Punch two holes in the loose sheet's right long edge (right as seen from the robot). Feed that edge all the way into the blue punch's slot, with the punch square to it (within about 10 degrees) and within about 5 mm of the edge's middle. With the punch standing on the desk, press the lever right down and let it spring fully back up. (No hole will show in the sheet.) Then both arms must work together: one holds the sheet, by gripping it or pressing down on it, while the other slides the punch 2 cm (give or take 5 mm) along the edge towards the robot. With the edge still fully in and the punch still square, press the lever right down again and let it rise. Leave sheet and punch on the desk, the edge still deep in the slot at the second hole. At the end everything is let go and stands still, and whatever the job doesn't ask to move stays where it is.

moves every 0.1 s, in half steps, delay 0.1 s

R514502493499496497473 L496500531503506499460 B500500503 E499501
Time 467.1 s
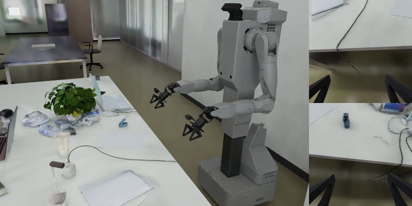C520 R498691761425561476461487591089e642663811 L551696629431564465466514593089e689662691 E500549

R523496481498492495473 L493496562504510500460
R530498478497488492484 L492498579505514498466
R529494475496488494500 L492498581505514498487
R528492479496490494500 L491494576504512500500
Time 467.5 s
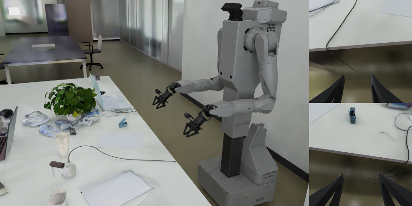C520 R504693758429565472455490589060e643662813 L550697642431567472473512596041e690663692 E500549

R525490480497490497500 L491492565504512501500
R527492476495490496500 L492494570504512500500
R529492477496490494500 L493496571503512497500
R526492478496490494500 L492492568504512500500
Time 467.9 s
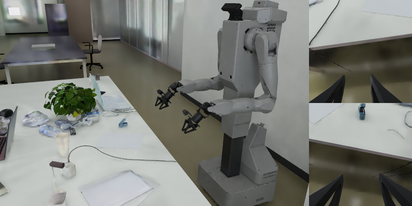C520 R510694754434568467449493586060e645662816 L549696655430568480481509598041e692663695 E500549

R525490475496490494500 L491492572504512500500
R526492478498490495500 L493494572504512500500
R526492478497490497500 L493494566504512500500
R523494479495490496500 L492494570504512500500
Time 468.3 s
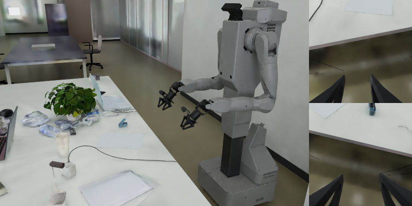C520 R516694750440570461443497582060e646662818 L547696670429570489490505599041e692663697 E500549

R521496480496490494500 L492494570504512500500
R516494483496490494500 L490492567504512500500
R509494482497494497500 L489490571504512500500
R502498484 L486486568504512500500
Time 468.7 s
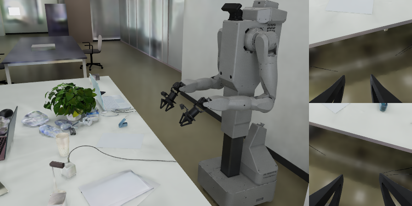C520 R519696748445572458439500579060e646661820 L546696682430571496497503600041e692663699 E500549

R503500482497498501500 L485484565504512501500
R496500483e490500503 L485492554502510501500
R488500487 L484498539502508501500
R486500492 L486504531502506501500
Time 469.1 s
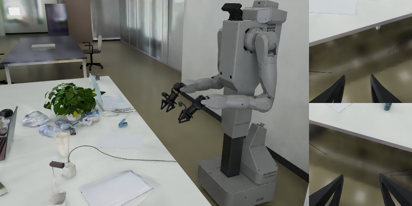C520 R521698746446573457438501578060e646661820 L544695693430571503504500600041e691663701 E500549

R483496493 L488504525
R483494493 L489506517
R488496493 L487506510
R490498492 L486508503
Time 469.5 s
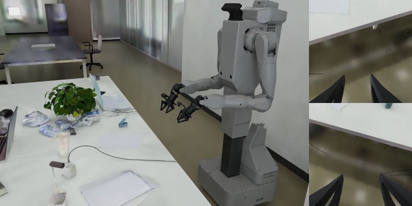C520 R520699746446573457438500578060e645661820 L543698697430572505506499600041e689663702 E500549

R490498492 L487508501
R488498491 L487506501
R488496491 L488506502
R490494492 L491502501
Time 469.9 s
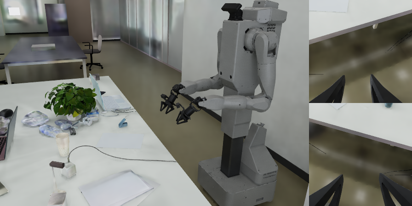C520 R519700745446573457438500578060e644661820 L541701697430572505505499600041e688663702 E500549

R492492493 L493496501
R491492494 L493494501
R491492494 L493494501
R493494495 L495494502
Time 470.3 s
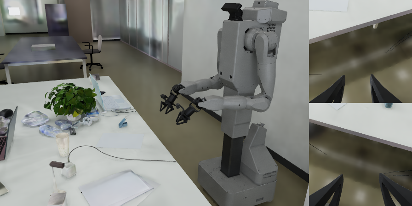C520 R518700745446572457438500578060e644662820 L541701697430572504505499600041e688663702 E500549

R497496497 L496494500
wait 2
B505499500
B509498500
B514497500
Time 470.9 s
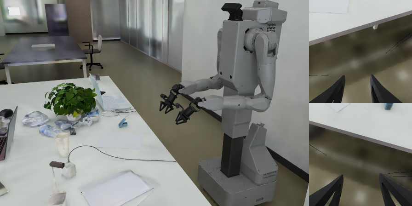C520 R517699744446572457438500578060e642662819 L540700697430571504505499600041e686663702 E500549

B517496500
B519495500
B519495500
B519495500
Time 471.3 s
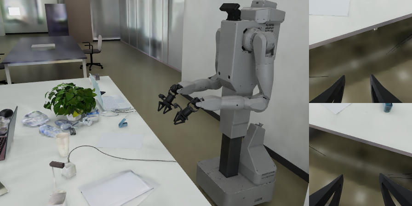C520 R513699743446572457438500578060e639662818 L536700696430571504505499600041e683663701 E500549

B519495500
B519495500
B519495501
B519495501
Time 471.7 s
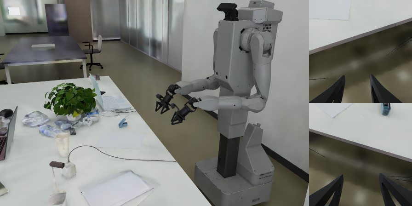C520 R508699743446572457438500578060e633662817 L531700695430571504505499600041e677663700 E500549

B519495500
B519495500
B519495500
B519495501
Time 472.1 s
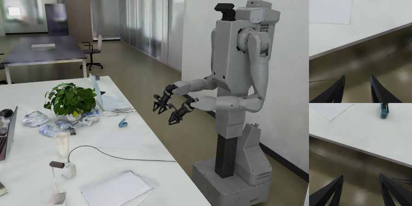C520 R504699742446572457438500578060e629662817 L526700695430571504505499600041e673663700 E500549

B519495501
B519495500
B519495501
B519495501
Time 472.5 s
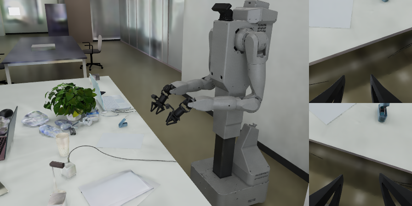C520 R499699741446572457438500578060e624662816 L522700694430571504505499600041e668663699 E500549

B519495500
B519495500
B519495501
B519495501
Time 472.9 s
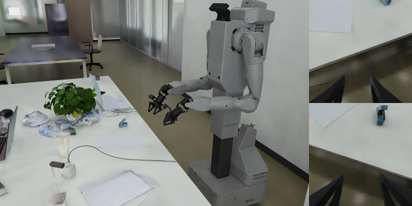C520 R494699740446572457438500578060e619662815 L517700693430571504505499600041e664663698 E500549

B519495500
B519495500
B519495501
B519495501
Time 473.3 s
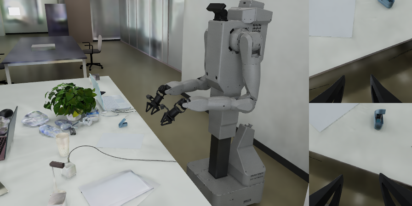C520 R490699739446572457438500578060e615662814 L512700692430571504505499600041e659663697 E500549

B520495500
B520495500
B520495501
B519495501
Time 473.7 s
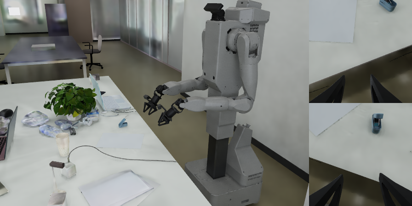C520 R485699738446572457438500578060e610662813 L507700691430571504505499600041e654663697 E500549

B519495500
B519495500
B519495501
B519495501
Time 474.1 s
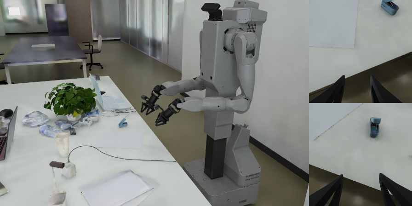C520 R480699737446572456438500578060e605662813 L503700690430571504505499600041e650663696 E500549

B519495500
B519495500
B519495501
B519495501
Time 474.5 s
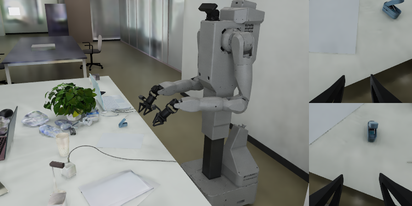C520 R475699736446572456437500578060e600662812 L498700689430571504505499600041e645663695 E500549

B519495500
B519495500
B519495501
B519495501
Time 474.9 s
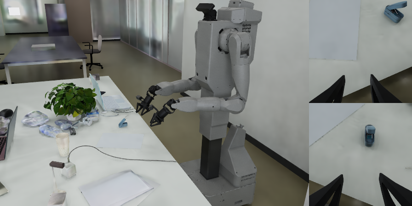C520 R470699736446572456437500578060e595662811 L493700688430571504505499600041e640663694 E500549

B519495500
B519495500
B519495501
B519495501
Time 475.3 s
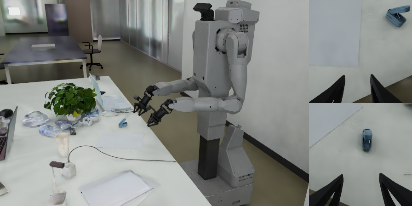C520 R465699735446572456437500578060e590662810 L488700687430571504505499600041e635663693 E500549

B519494501
B519494501
B519495500
B514496500
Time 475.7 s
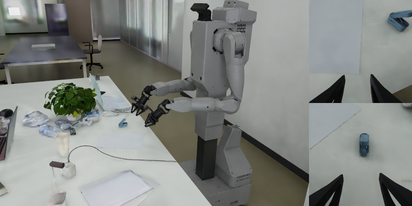C520 R461699734446572456437500578060e586662810 L484700687430571504505499600041e631663693 E500549

B510497500
B505498500
hold
hold
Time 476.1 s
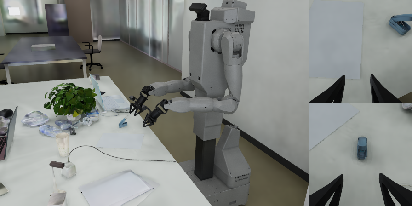C520 R459699733446572456437500578060e584662809 L482700686430571504505499600041e628663692 E500549

hold
R490512494499502502500 L491528501500504500500
R479524487 L482552501500508500500
R482522486 L485552500499506497500
R483516484 L485540494498504499500
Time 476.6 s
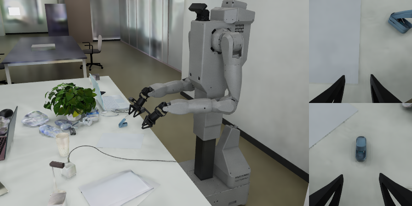C520 R456703732445572456438500579060e582662807 L479708688430571506508499600041e626663691 E500549

R483514484499502502500 L484532496
R482516486 L484530498498504499500
R488512487 L490528498
R487510488 L491516501
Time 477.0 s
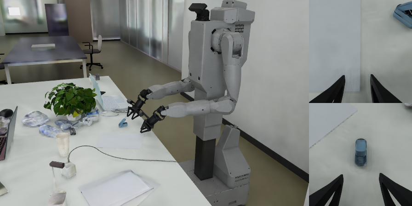C520 R454706730445571457439501579060e580662804 L477713687430571507510500600041e623663690 E500549

R489510491 L494510498
R489510489 L494506500
R491508490501500503500 L496506500
R489508489 L495506502
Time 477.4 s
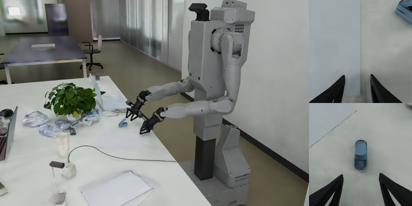C520 R452708729444571457439500579060e578662802 L476715687430571507510500600041e622663690 E500549

R491510490 L494506504
R492506493 L495504502
R495500496
hold
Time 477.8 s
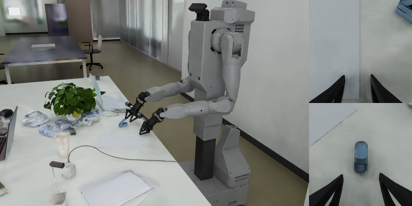C520 R450709728444571457439500579060e577662801 L475716687430571507510500599041e621663690 E500549

hold
hold
hold
R493508495500502500500 L500500500502500501460
R487514490 L500500500502500501460
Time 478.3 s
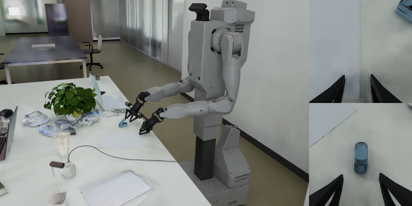C520 R450710727443571458439499580060e576662800 L475716687430571507510500599027e621663690 E500549

R484518487 L500500500500500500473
R484514487 L502500501500500500493
R487512490 L501500498500500500493
R490510494500502500500 L500500500500500500493
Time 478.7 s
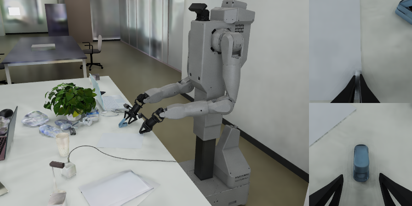C520 R447713725443571458440499580060e574662797 L475716687430571507510500599007e621663690 E500549

R490510492
R490510492
R490508494
R491508494
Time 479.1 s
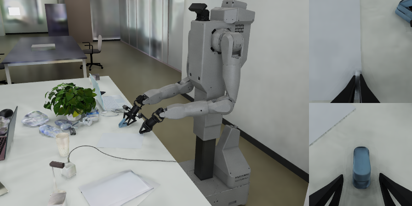C520 R445715724443571458440500580060e572662796 L475716687430571507510500599007e621663690 E500549

R495506496
hold
hold
hold
